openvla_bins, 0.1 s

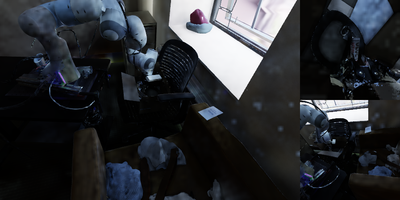R -71 -76 1313, -27 80 53, -73 19 -65, 34. Camera 868, 0 -73 -68

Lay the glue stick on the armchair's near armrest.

128 129 129 128 128 128 98
